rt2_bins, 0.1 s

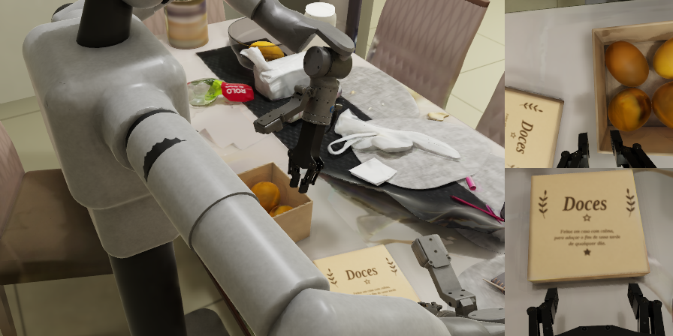R 337 -379 84, 17 68 -71, 97 -25 0, 72. L 317 -72 160, -36 -21 -91, -6 98 -21, 24. Camera -147 -702 830, 38 68 -63, 87 -49 0

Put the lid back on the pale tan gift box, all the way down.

0 128 128 128 128 128 128 0 134 122 127 125 132 141 211
